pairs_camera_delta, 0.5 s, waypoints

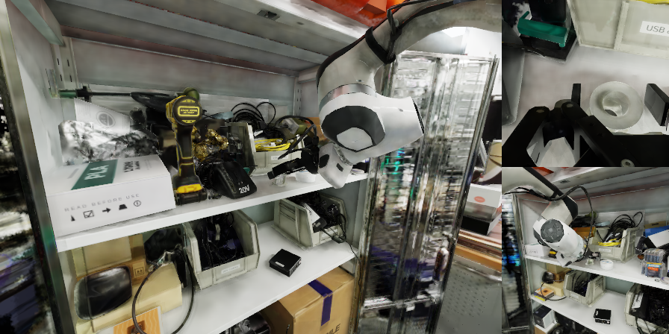R 81 21 595, -60 32 74, 74 -13 66, 63. Camera 490, 1 -98 -21

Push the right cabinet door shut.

position x=+126 y=-73 z=-87 rotation rx=+8.0 ry=-7.9 rz=-11.6 grip=+1
